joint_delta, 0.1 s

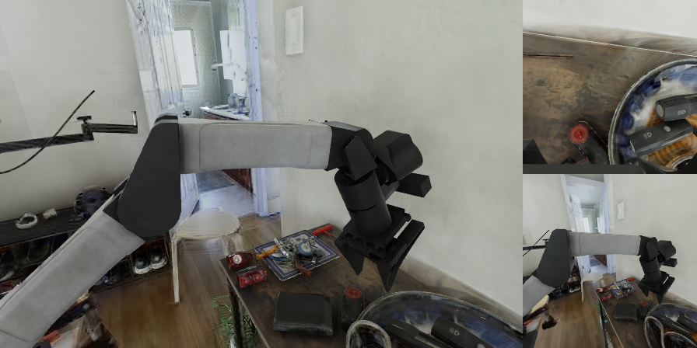R joints -9 143 136 -58 -2 -16, 541 -94 105, 43 -3 -90, 11 -99 8, 56. Camera 218 -370 438, 40 86 -33, 90 -44 -6

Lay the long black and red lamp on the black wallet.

R520521550437455367501
